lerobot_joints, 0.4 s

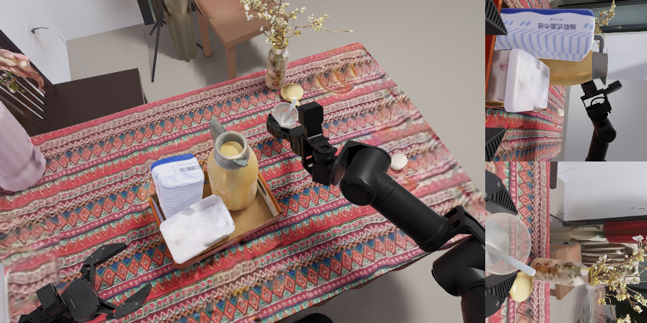R joints -32 -43 30 -98 -65 32 -36, 678 -275 148, 89 -2 -45, -2 -100 0, 76. L joints -43 73 -78 -88 66 -31 -49, 426 198 138, 29 -94 -18, -95 -30 1, 107. Camera 222 31 925, 41 -16 -90, -37 -93 0
{"right_j1.pos": -31.9, "right_j2.pos": -42.5, "right_j3.pos": 30.5, "right_j4.pos": -98.0, "right_j5.pos": -65.2, "right_j6.pos": 31.5, "right_j7.pos": -35.6, "right_grip.pos": 70, "left_j1.pos": -43.0, "left_j2.pos": 73.4, "left_j3.pos": -77.6, "left_j4.pos": -88.1, "left_j5.pos": 65.7, "left_j6.pos": -31.0, "left_j7.pos": -49.2, "left_grip.pos": 100}

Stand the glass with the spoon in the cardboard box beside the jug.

{"right_j1.pos": -20.8, "right_j2.pos": -53.6, "right_j3.pos": 25.6, "right_j4.pos": -117.9, "right_j5.pos": -74.7, "right_j6.pos": 33.6, "right_j7.pos": -39.7, "right_grip.pos": 47, "left_j1.pos": -43.0, "left_j2.pos": 73.4, "left_j3.pos": -77.6, "left_j4.pos": -88.1, "left_j5.pos": 65.7, "left_j6.pos": -31.0, "left_j7.pos": -49.2, "left_grip.pos": 100}
